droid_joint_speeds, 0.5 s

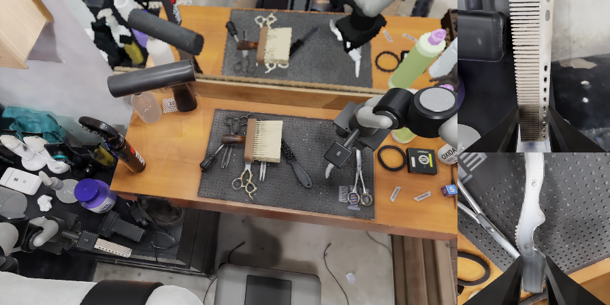R joints -68 45 -71 -96 -20 -12 -74, 456 -119 60, 3 -2 -100, 57 82 0, 20. L joints -40 78 -84 -57 -19 -30 -20, 182 582 -121, -1 4 -100, -99 16 1, 27. Camera 125 80 726, 38 11 -92, 13 -99 -7

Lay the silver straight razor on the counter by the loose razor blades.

[-0.01, 0.04, -0.01, -0.05, 0.02, 0.06, 0.00, 1.00, 0.01, -0.01, -0.01, -0.01, 0.00, 0.03, 0.00, 1.00]
